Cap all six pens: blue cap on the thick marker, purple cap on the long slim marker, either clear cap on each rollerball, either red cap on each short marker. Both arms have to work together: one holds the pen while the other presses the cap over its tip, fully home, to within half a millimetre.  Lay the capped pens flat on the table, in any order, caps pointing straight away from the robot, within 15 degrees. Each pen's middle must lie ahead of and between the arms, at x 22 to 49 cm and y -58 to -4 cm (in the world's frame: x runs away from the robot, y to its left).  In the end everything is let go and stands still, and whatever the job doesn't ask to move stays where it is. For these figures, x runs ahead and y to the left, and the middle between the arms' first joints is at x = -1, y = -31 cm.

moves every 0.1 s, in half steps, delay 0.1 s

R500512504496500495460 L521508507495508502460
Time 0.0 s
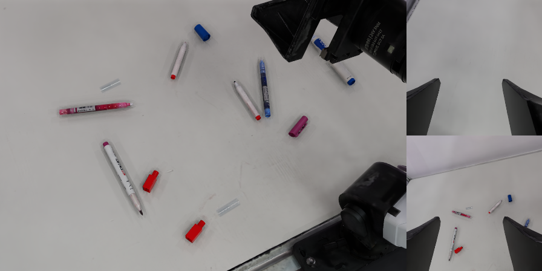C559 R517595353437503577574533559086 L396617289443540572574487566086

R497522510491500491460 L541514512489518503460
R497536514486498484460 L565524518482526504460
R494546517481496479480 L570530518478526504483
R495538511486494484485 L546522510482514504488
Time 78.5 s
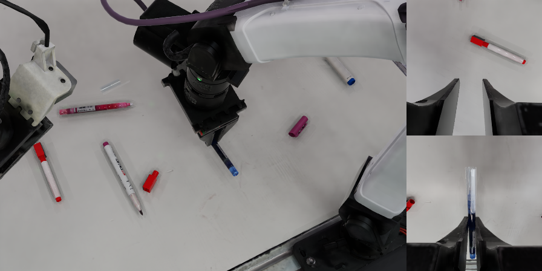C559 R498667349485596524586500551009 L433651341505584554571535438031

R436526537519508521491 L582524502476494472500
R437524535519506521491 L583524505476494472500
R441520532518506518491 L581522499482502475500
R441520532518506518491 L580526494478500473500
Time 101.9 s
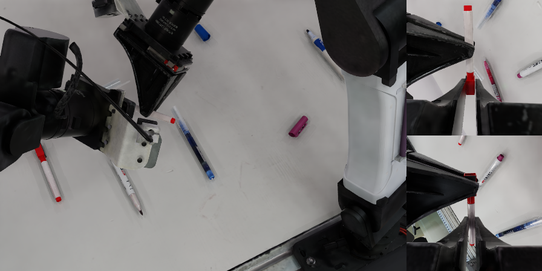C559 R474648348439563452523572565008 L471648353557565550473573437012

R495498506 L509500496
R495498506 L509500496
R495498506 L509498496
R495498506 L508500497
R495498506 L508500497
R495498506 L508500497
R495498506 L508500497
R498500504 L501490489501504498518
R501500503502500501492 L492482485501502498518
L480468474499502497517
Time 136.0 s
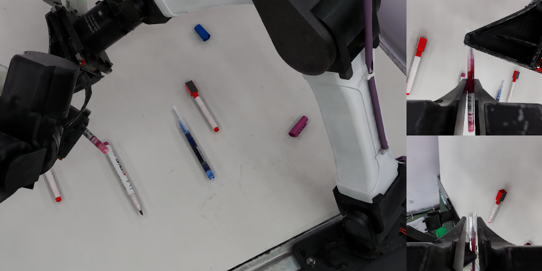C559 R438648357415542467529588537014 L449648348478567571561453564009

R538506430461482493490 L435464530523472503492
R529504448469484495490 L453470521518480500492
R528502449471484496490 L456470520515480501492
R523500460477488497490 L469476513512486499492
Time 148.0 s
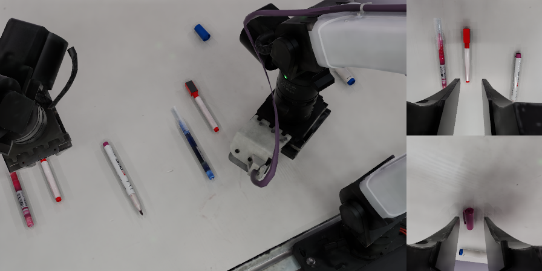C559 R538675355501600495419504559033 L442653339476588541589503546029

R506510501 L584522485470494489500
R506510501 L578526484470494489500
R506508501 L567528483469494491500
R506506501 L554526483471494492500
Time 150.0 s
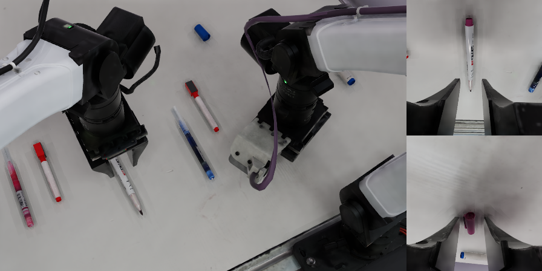C559 R539677355501600496420504560033 L466663339488598515587503548029

R501504498 L496504494
R501504498
R501504498
R501504498
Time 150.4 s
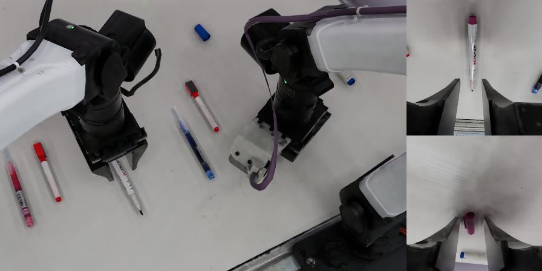C559 R539677355501600496420504560033 L466664338487598513587505549029

R501504498
R501504498
R500502500500500500466 L500506500
R501500503500500500466 L500512500
R500500500500500500478 L502520501
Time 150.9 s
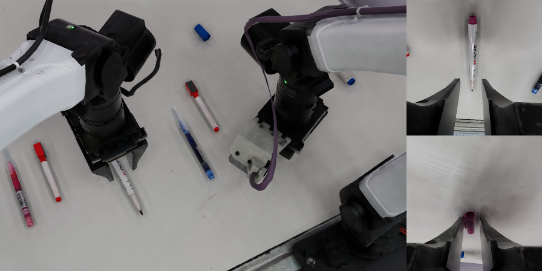C559 R539677356502600496420504560018 L466664338487598512587505549029

R499500497499500502487 L502526501
R499500497499500502487 L502532501
R498500499499500502487 L499536502
R499500497 L501536503
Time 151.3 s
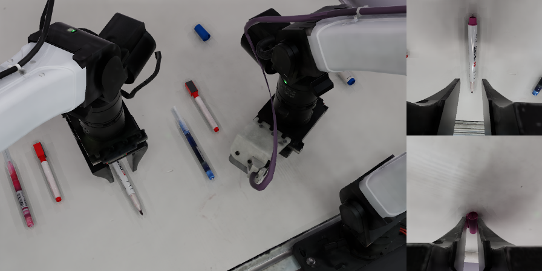C559 R539677356502600496420503560013 L466665338487598513587505549029

R499498497 L501536503
R499476497 L501534503
R499456497 L499532502
R498426499500498504490 L499530502
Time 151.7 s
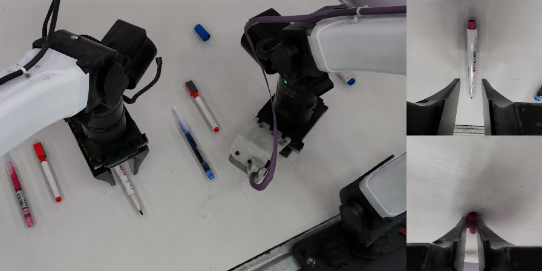C559 R540677356502600496420504560013 L466668339487598513587505549029

R492396503503494508490 L500528500
R487406507506494510490 L500524500
R473410491505484516490 L500524500
R464420475501476521490 L500524500
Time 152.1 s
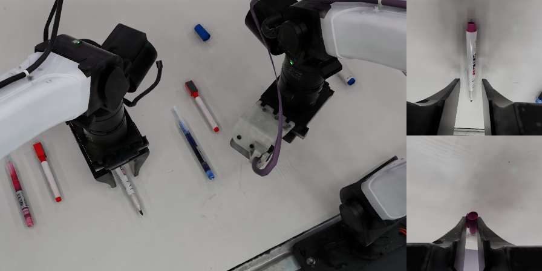C559 R539668357500600499421501561013 L466669339488598513587504549029

R438426463502470526490 L498526499
R413430460506466532490 L498526499
R410448456507468530490 L498524499
R418460458505474530490 L500522500
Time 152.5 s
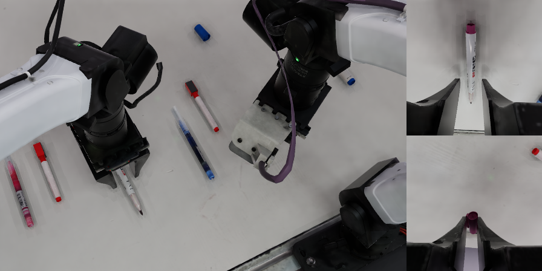C559 R533661353491600500414493551013 L466670339488598513587504549029

R430464466504482527490 L498520499
R435470473504484527490 L499520497
R442474477503486524490 L499520497
R448478482504488522490 L499520497
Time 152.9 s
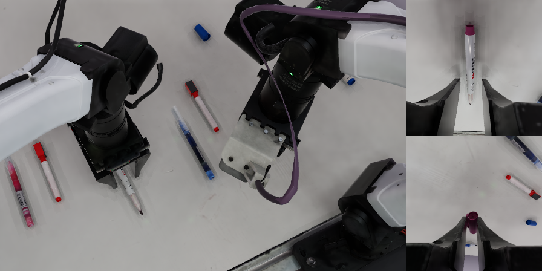C559 R525659348484599499410485541013 L466671339488598513587504549029

R455480483503490520490 L498518499
R461480484503490520490 L498512499
R463480485503492520490 L499506502
R463480485503490520490 L500506500
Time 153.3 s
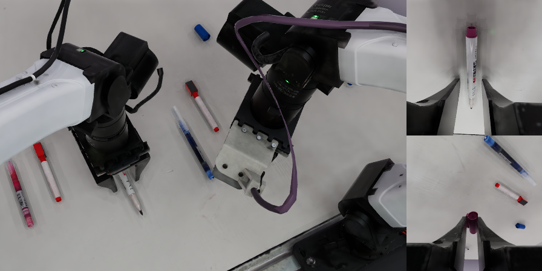C559 R521659346479598500409481537013 L466673338487598512587505549029

R461480484503490520490 L500506500
R462480487503490520490 L500506500
R470478489502492517490 L499506502
R472478493502494514490 L499506502
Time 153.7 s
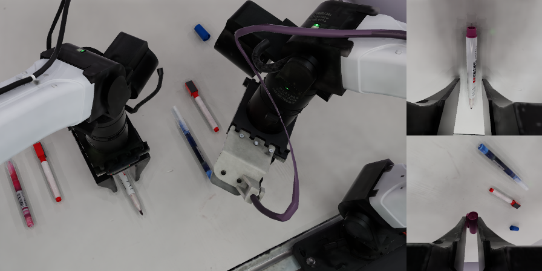C559 R518659345476597500409477534013 L466673338487598512587505549029

R477478493503496513490 L500506500
R477478493501496512490 L500506500
R479478493501496512490 L500506500
R480478494501496512490 L500506500
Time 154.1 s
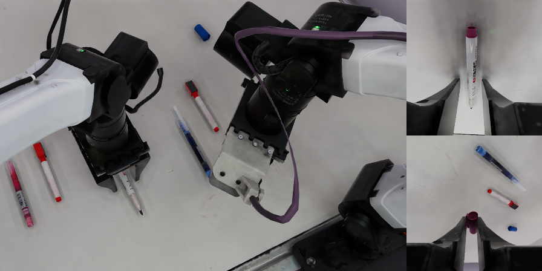C559 R518659345475597500409476534013 L466673338487598512587505549029

R481480497501496512490 L500506500
R483480498502496510490 L500506500
R486484502503498508490 L499506502
R490488502 L500506500
